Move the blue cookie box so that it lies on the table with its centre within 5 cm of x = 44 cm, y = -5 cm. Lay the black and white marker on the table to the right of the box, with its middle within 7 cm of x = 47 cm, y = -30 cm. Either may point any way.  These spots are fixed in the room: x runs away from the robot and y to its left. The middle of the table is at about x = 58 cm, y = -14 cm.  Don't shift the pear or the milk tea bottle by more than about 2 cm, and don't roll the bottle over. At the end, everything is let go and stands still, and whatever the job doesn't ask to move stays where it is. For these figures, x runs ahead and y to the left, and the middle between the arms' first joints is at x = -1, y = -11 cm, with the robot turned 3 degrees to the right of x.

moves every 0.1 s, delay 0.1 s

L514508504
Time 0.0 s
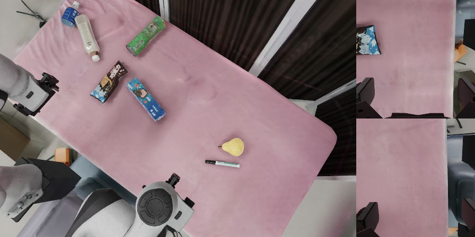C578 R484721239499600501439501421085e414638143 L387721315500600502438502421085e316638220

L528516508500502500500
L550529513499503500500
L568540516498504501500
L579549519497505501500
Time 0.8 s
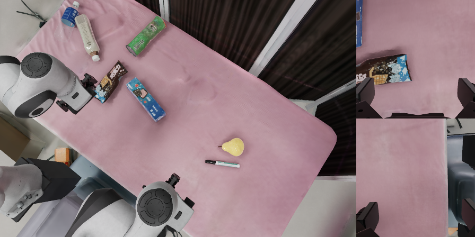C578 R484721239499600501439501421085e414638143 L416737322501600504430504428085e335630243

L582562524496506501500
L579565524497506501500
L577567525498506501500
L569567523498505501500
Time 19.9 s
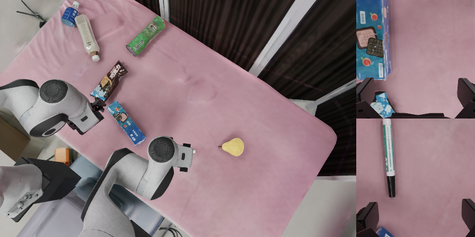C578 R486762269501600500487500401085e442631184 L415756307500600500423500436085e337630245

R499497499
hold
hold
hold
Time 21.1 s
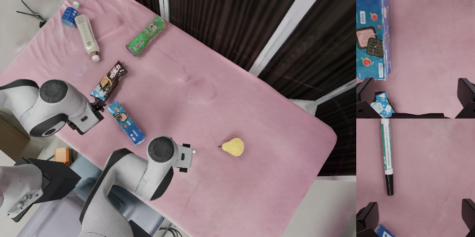C578 R486761269501600500487500401085e442630183 L415756307500600500423500436085e337630245

hold
hold
hold
hold
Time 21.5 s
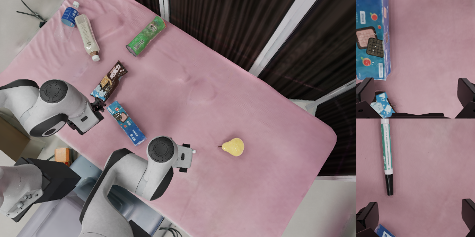C578 R486761269501600500487500401085e442630183 L415756307500600500423500436085e337630245

done
